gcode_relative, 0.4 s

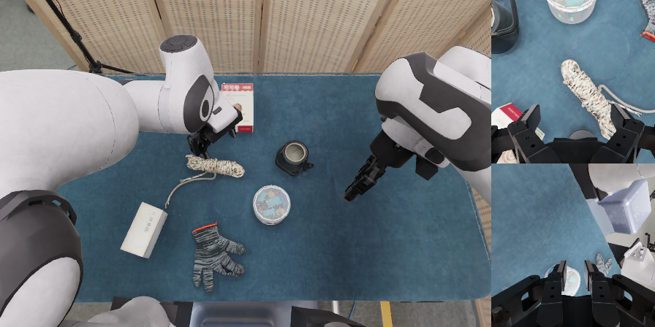R 357 -214 213, -51 34 -79, -68 40 61, 23. L 474 111 115, -16 -17 -97, -77 64 1, 85. Camera 154 1 858, 35 4 -94, 12 -99 0

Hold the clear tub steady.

T1 G91 G1 X22.8 Y17.4 Z-47.3 A12.9 B16.4 C-15.0 S23.2
T2 G91 G1 X-47.4 Y-66.6 Z0.9 A-11.0 B8.8 C-3.5 S84.7
